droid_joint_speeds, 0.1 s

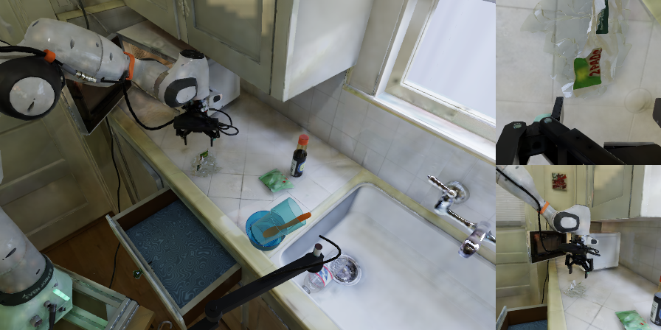R joints -14 21 -2 -108 3 129 -42, 598 -166 62, -2 4 -100, -39 92 5, 88. Camera -113 -658 827, 64 27 -72, 40 -92 1

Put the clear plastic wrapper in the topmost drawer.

[0.00, 0.00, 0.00, -0.01, -0.01, 0.01, 0.00, 0.00]
